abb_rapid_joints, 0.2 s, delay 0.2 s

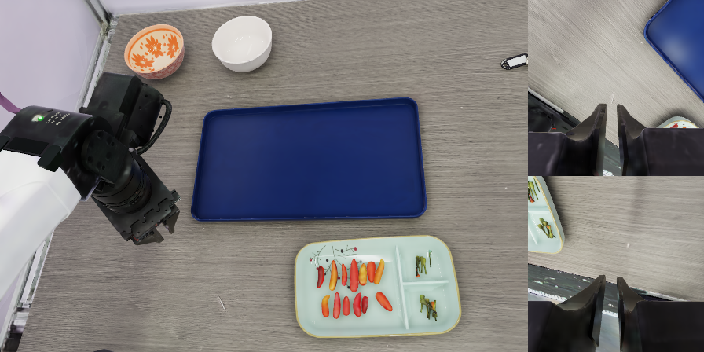R joints 14 65 47 -59 -13 18, 164 -211 104, 17 28 -95, -1 -96 -29, 13. L joints -11 74 62 -70 -16 -55, 212 282 139, 18 25 -95, 71 -70 -4, 13. Camera 0 0 704, 44 22 -87, 10 -97 -20
T_ROB_R: MoveAbsJ [13.8,64.7,47.0,-58.7,-13.3,17.6], vmax, fine, tool0;
T_ROB_R: g_MoveTo 12.6;
T_ROB_L: MoveAbsJ [-11.2,74.1,62.3,-70.3,-16.1,-55.3], vmax, fine, tool0;
T_ROB_L: g_MoveTo 12.6;

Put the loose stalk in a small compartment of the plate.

T_ROB_R: g_MoveTo 12.9;
T_ROB_L: MoveAbsJ [-9.3,74.5,61.8,-67.4,-14.5,-53.1], vmax, fine, tool0;
T_ROB_L: g_MoveTo 12.7;
